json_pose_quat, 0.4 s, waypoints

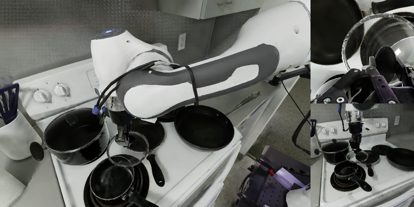R 579 393 158, 0 2 -100, -69 72 1, 34. Camera 287 548 589, 54 -54 -64, -71 -71 0
{"arm": {"position": [0.579, 0.393, 0.158], "rotation": [0.003, -0.372, 0.928, 0.008], "gripper": 0.034}}

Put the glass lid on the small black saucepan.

{"arm": {"position": [0.565, 0.453, 0.158], "rotation": [0.001, -0.472, 0.881, 0.001], "gripper": 0.000}}
